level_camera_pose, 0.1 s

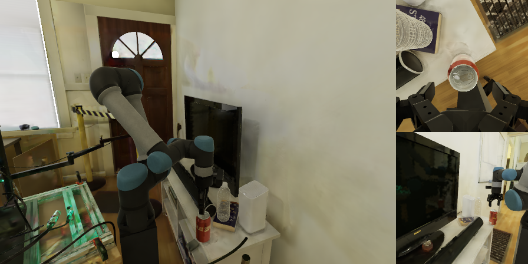R 24 509 694, 0 100 0, -18 0 -98, 85. Camera 676, 0 25 97, 100 0 0
R506627424500600500482500402085

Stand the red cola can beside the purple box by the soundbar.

R506630423500600500482500402085
